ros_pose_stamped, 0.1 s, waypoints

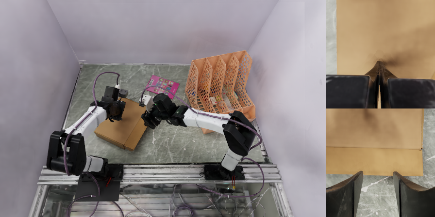R 251 85 115, 30 72 -63, 92 -40 -2, 55. L 286 243 82, 48 -12 -87, -28 -96 -2, 0. Camera -186 43 943, 52 -4 -85, -1 -100 4
right_pose: {position: {x: 0.2514, y: 0.0851, z: 0.1153}, orientation: {x: -0.756, y: -0.492, z: -0.356, w: 0.244}}
right_gripper: {position: 0.0554}
left_pose: {position: {x: 0.2855, y: 0.2429, z: 0.0817}, orientation: {x: 0.957, y: -0.139, z: 0.254, w: 0.026}}
left_gripper: {position: 0.0000}

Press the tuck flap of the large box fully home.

right_pose: {position: {x: 0.2486, y: 0.0969, z: 0.1117}, orientation: {x: -0.755, y: -0.478, z: -0.379, w: 0.241}}
right_gripper: {position: 0.0556}
left_pose: {position: {x: 0.2828, y: 0.2440, z: 0.0709}, orientation: {x: 0.958, y: -0.138, z: 0.249, w: 0.035}}
